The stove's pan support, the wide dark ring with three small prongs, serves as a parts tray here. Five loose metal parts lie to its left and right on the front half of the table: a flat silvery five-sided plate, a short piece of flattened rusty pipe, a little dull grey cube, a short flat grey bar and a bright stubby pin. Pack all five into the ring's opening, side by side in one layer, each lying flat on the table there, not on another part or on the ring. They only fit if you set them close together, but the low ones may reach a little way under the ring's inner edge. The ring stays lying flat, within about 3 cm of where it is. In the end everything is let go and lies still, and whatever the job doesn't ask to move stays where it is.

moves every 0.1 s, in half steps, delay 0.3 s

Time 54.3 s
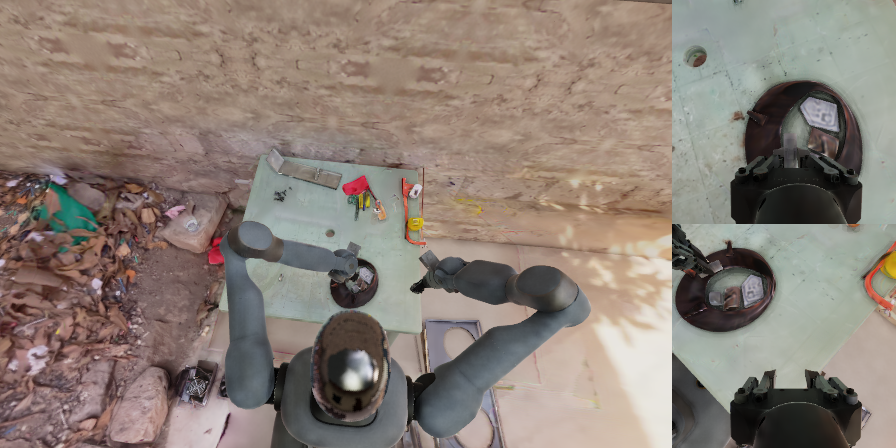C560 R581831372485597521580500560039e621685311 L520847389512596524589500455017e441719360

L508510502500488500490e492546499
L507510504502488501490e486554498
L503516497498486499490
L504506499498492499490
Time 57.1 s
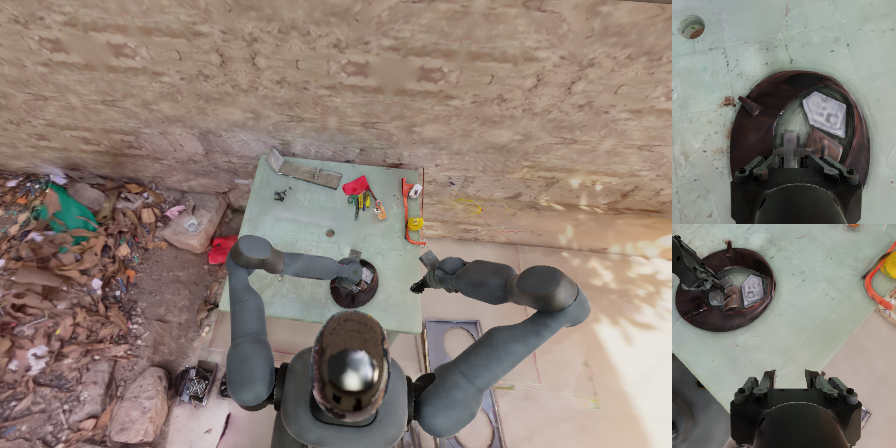C560 R581831372485597521580500560039e621685311 L522859387508597525594500467024e438740359

hold
L500486500
L500474500
L501456503
L502444501
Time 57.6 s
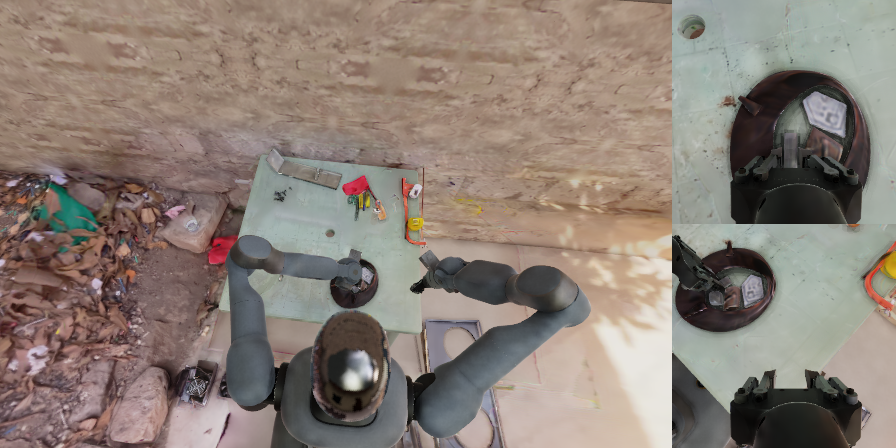C560 R581831372485597521580500560039e621685311 L522858387508597525594500467022e438739359

L476450503e457488490
L449462502e435496481
L439476499500496500500
L444484497
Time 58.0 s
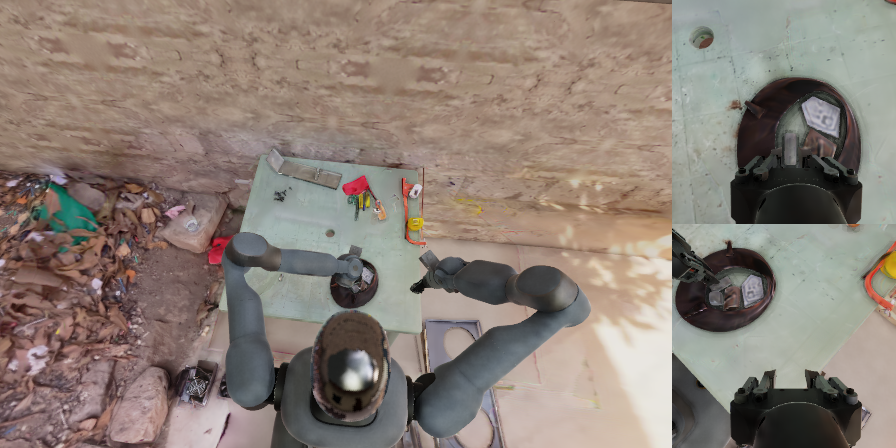C560 R581831372485597521580500560039e621685311 L520848388508596525594500467022e433735358

L437492501
L429498500
L431498499500498500500e437504467
L433498499e438506463
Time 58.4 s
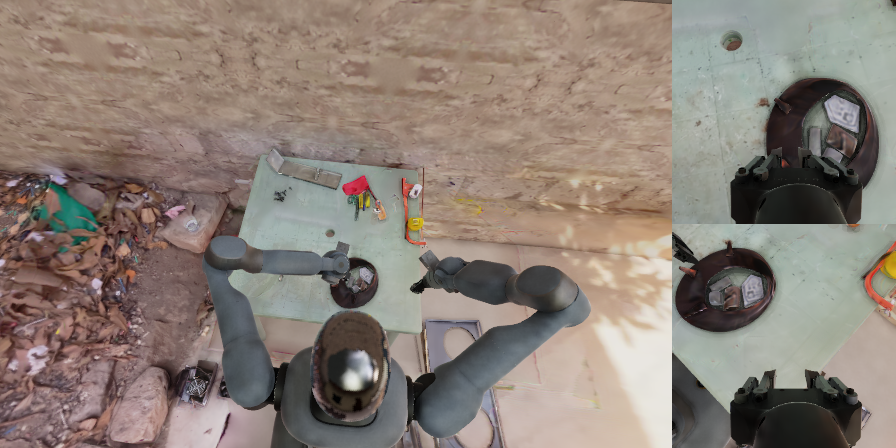C560 R581831372485597521580500560039e621685311 L506845388508596525595500469022e420734354

L434502497498498499500
L435500500
L430500501500496500500
L432500501
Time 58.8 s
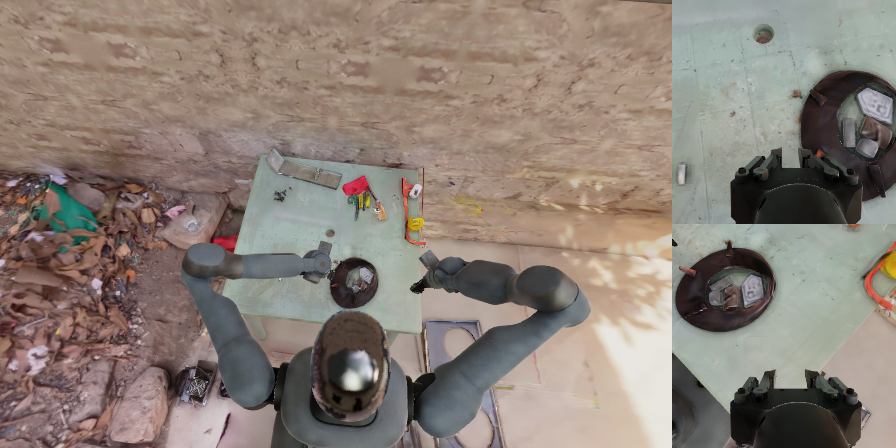C560 R581831372485597521580500560039e621685311 L492845389508596525595500470022e407733347

L433500499
L430500501
L430500501500496500500
L432502501
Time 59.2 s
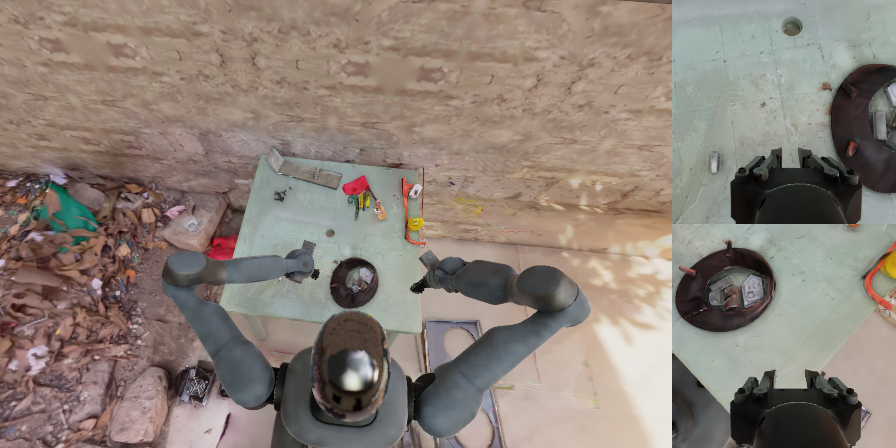C560 R581831372485597521580500560039e621685311 L477845389507596526596500471022e397731339

L432502501
L437504501
L460502502
L470508503500498500500
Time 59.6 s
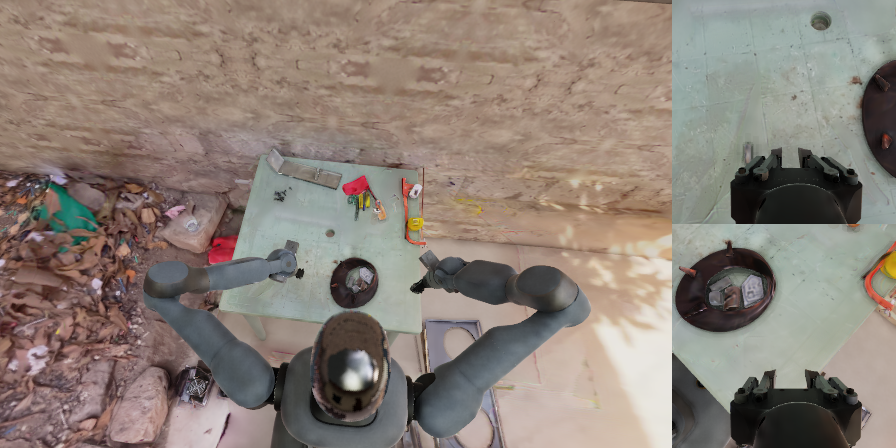C560 R581831372485597521580500560039e621685311 L463845390507596526596500473022e389730330

L472512503
L468514500e496486494
L475512498497498501500e500484500
L480506504
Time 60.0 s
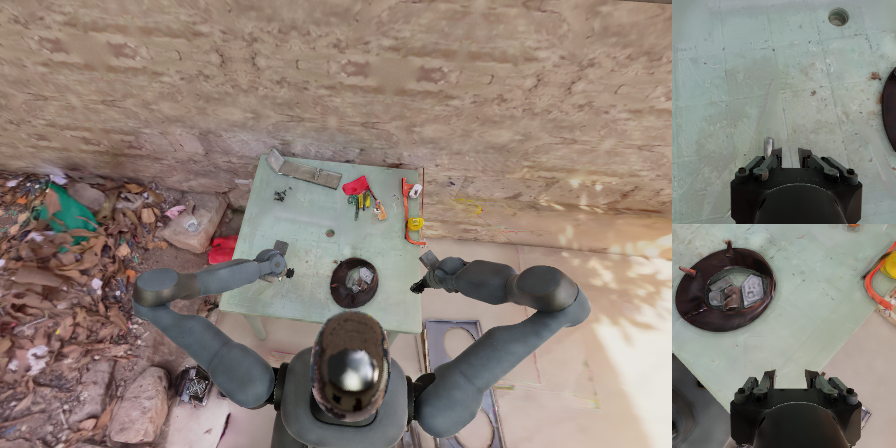C560 R581831372485597521580500560039e621685311 L455846390507596526596500473022e385729326

L486506504
L485506501
L485506501
L485508500e503482503
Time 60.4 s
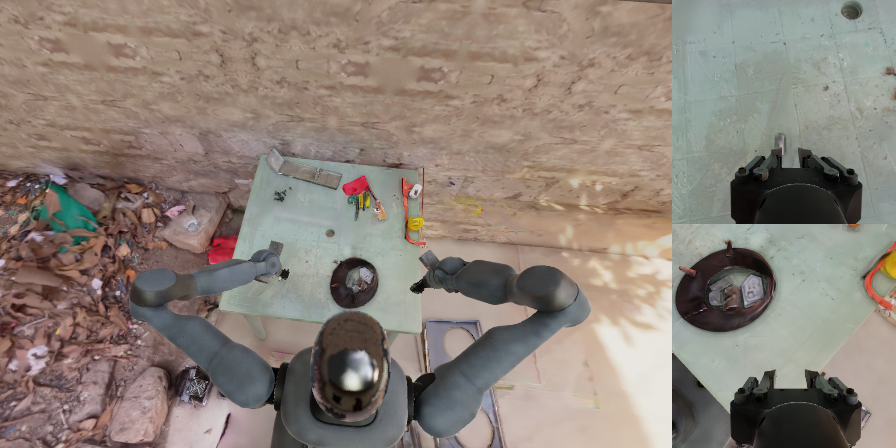C560 R581831372485597521580500560039e621685311 L452848390506597525596501474022e385727325

L486508498500498500500e504480506
L491502503
hold
hold
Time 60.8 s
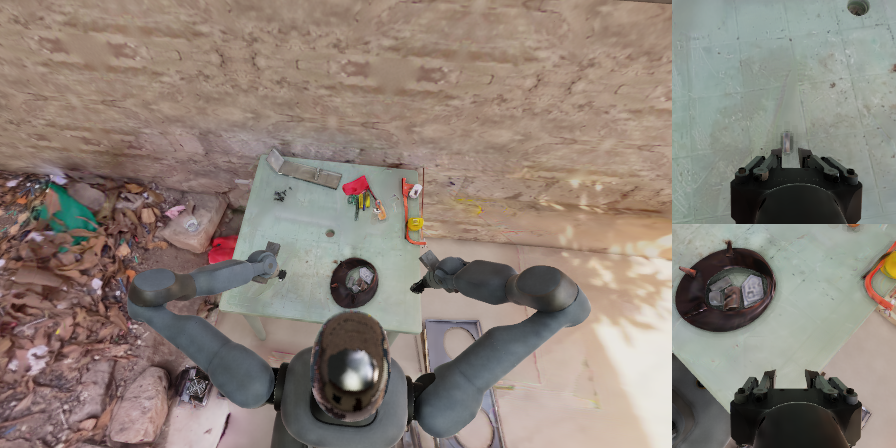C560 R581831372485597521580500560039e621685311 L448849390506597525597501474022e384726324

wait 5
L503516505
L504528508
L501530504
L499524504
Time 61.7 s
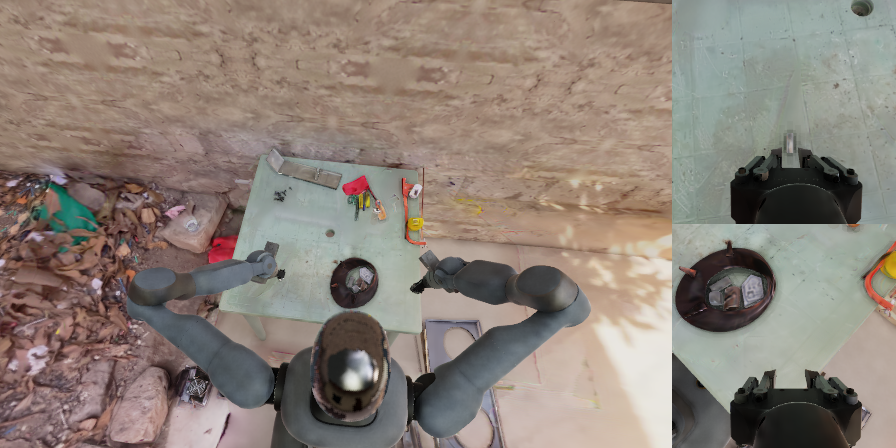C560 R581831372485597521580500560039e621685311 L448850391506596526597500475022e385726325

L499520504
L497516501500498500500
L499514502e512492514
L499514502e515490518
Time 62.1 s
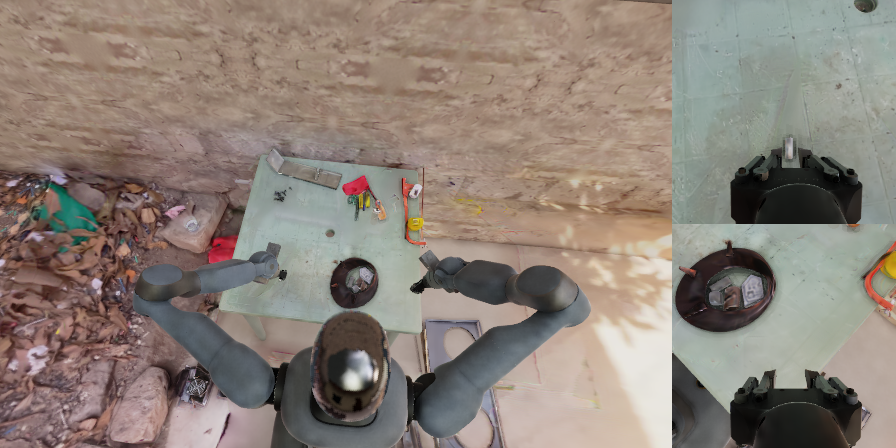C560 R581831372485597521580500560039e621685311 L449855392506596526597500475022e387727328

L499510504
L499512504
L502510501
L498504499
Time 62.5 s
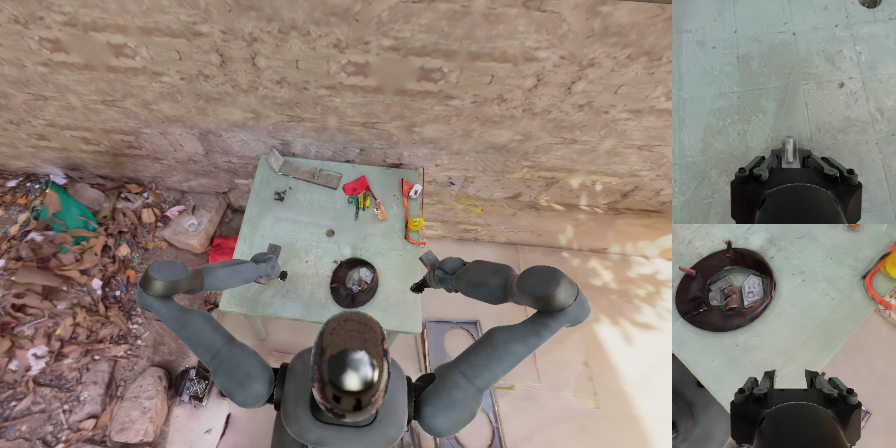C560 R581831372485597521580500560039e621685311 L449858393506596526597500475022e389726331

hold
hold
hold
L499502497500500500478
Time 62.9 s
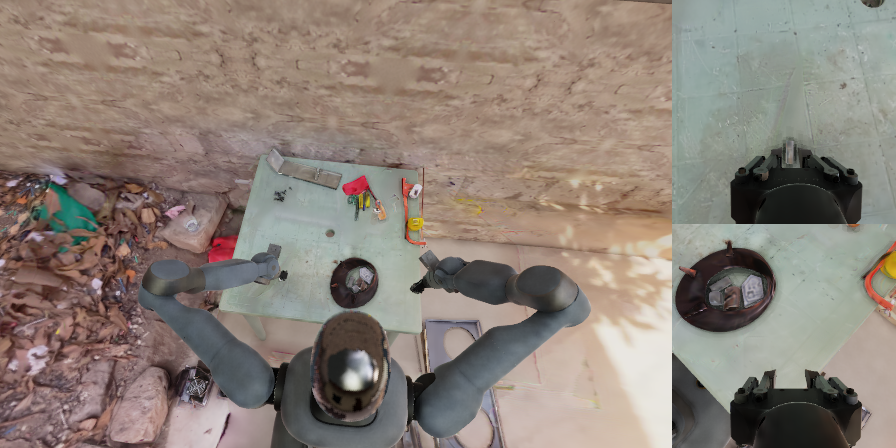C560 R581831372485597521580500560039e621685311 L449859393506596526597500475022e390727331

L499502497500500500478
L501502498500500500488
L501502498498500499491
L501502498498500499491
L501502498500500500491
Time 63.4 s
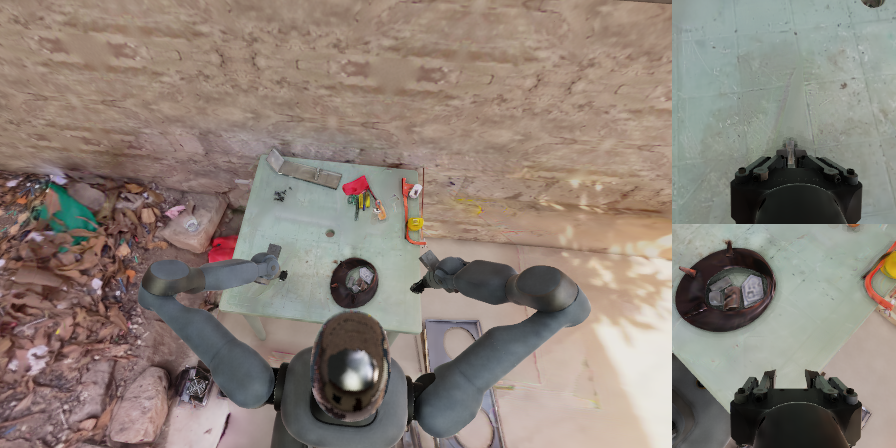C560 R581831372485597521580500560039e621685311 L449859393506596526597500475010e390727331

L501480498
L501458498
L531436508
L562428510503504499491
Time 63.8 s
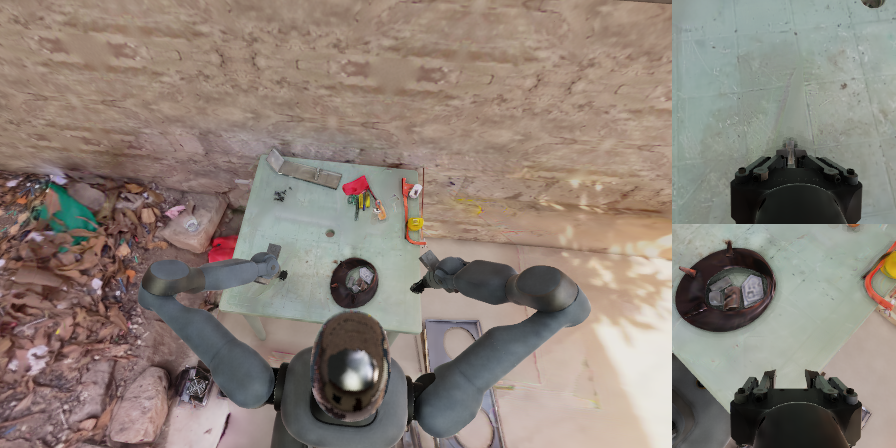C560 R581831372485597521580500560039e621685311 L449858393506597525597500476010e390726331

L581448509503508499491
L577474508
L569486508500504500491
L569492508
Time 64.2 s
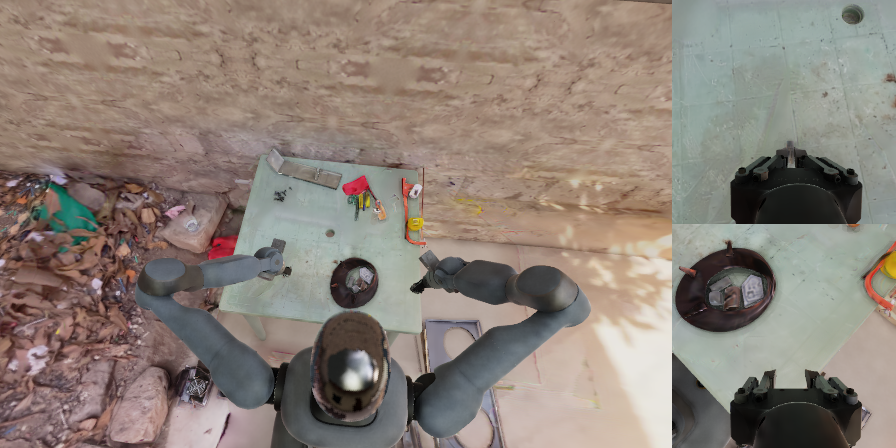C560 R581831372485597521580500560039e621685311 L458847393506597525597501474010e391723333

L570494510503504499491
L566496509
L566496509500504500491
L570496510
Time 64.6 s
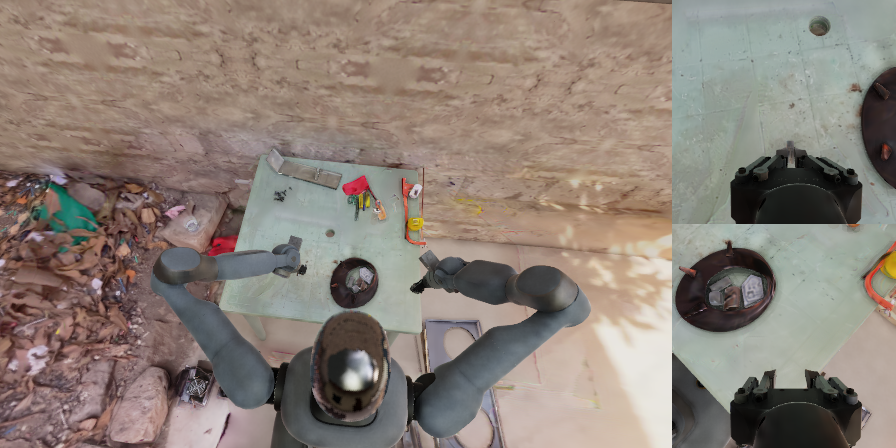C560 R581831372485597521580500560039e621685311 L470845394507597525596501472010e398722340

L568496511
L566498511503502499491
L570496510503504499491
L568496509
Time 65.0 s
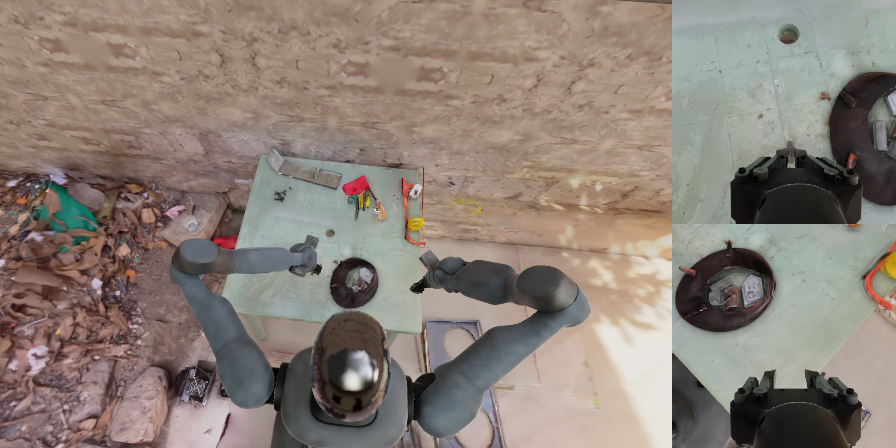C560 R581831372485597521580500560039e621685311 L485845394507597524595500469010e408723347

L568496511500502500491
L568496511500504500491
L568494511e544522519
L566498511e545528517
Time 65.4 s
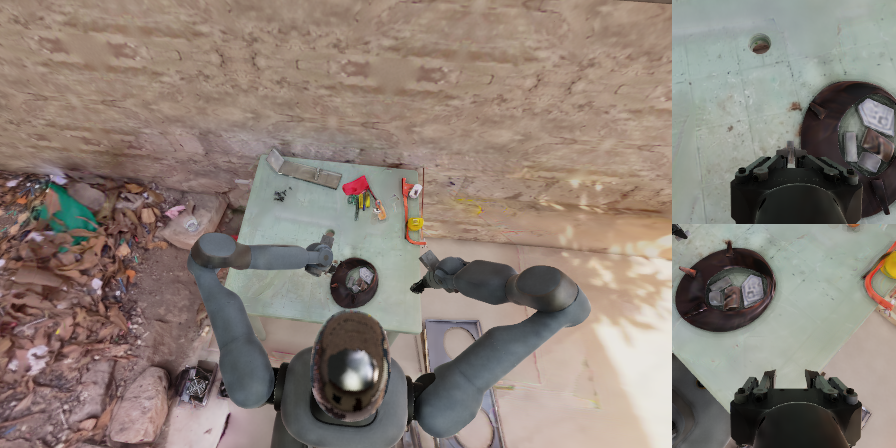C560 R581831372485597521580500560039e621685311 L500846395508597524595500467010e420726354

L567502507501502498491
L562500510
L539498510500502500491
L529506509
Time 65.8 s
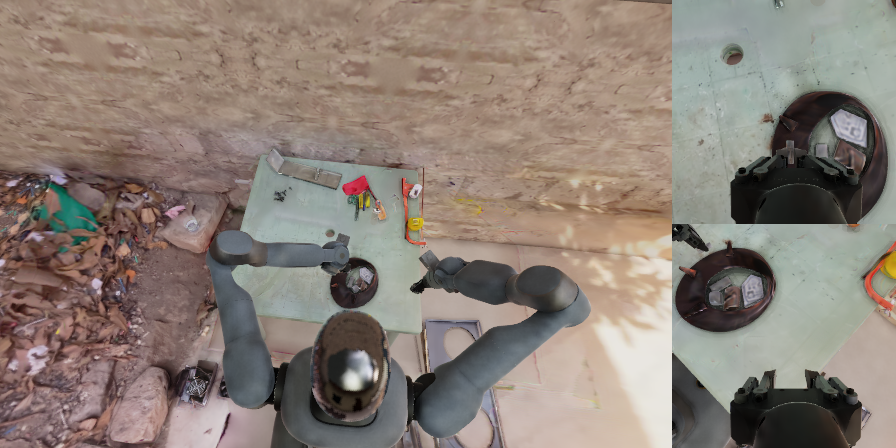C560 R581831372485597521580500560039e621685311 L514846396509597524594500465010e429729358

L527512509
L528512503
L523506505503502499491e512522502
L519504506e508520501
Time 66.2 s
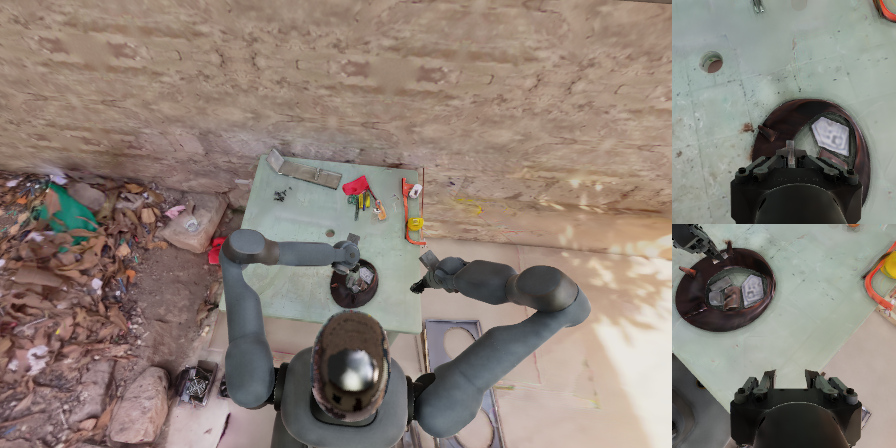C560 R581831372485597521580500560039e621685311 L520847397509597524593500464010e436732359

L516504503
L515502505
L513502504
L511502504
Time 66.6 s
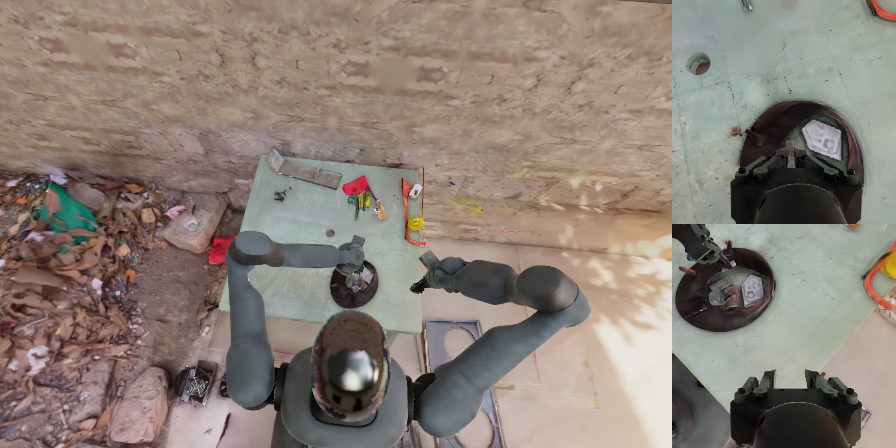C560 R581831372485597521580500560039e621685311 L525850397509597524593500463010e439735360

L513502506
L511500506
L507498504
L503496505
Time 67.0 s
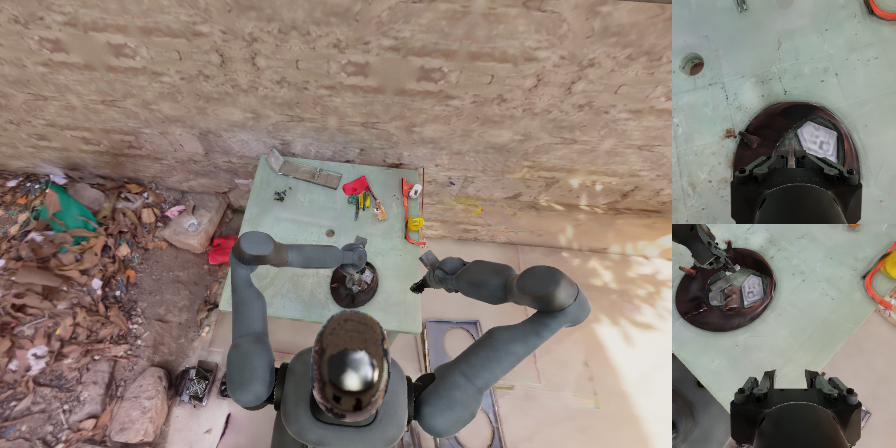C560 R581831372485597521580500560039e621685311 L527851397509597524593501463010e441736360

L503494505
L503494503
L501496503
L501498503
hold
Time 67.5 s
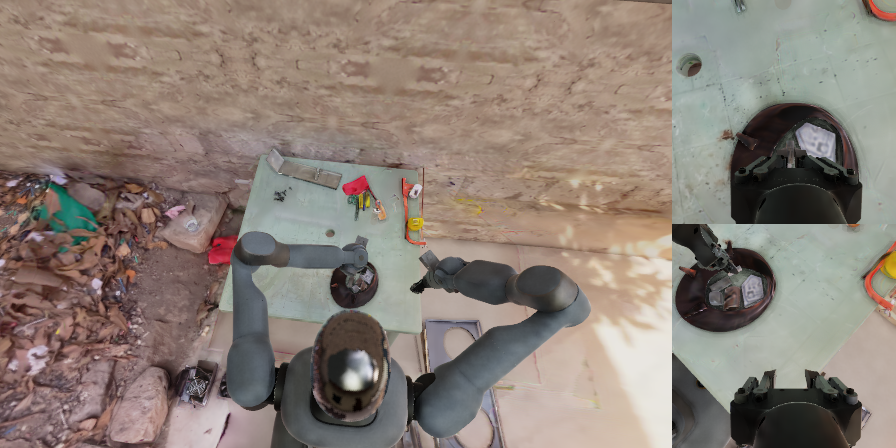C560 R581831372485597521580500560039e621685311 L527851397509596524593500463010e442737360

hold
L501510503500502500491
L501522504
L498522499
L497520495
L501518496
L499520496
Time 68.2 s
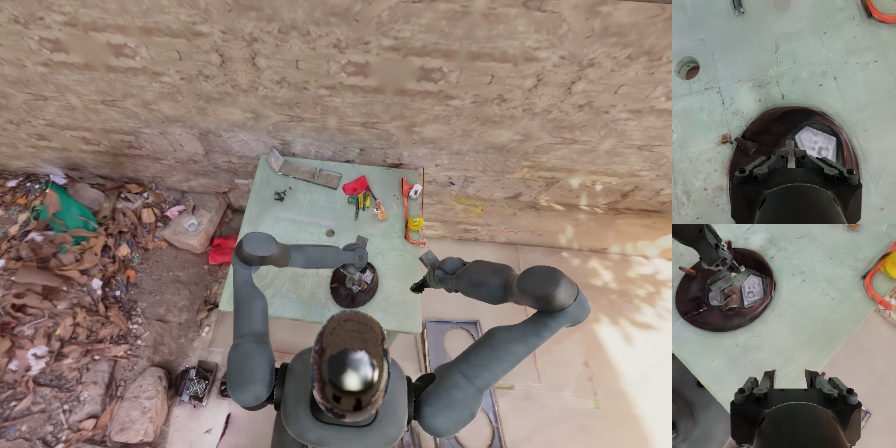C560 R581831372485597521580500560039e621685311 L528853398510596525593500462010e443738360

L499518497
L499516497
L501516496
L501516496
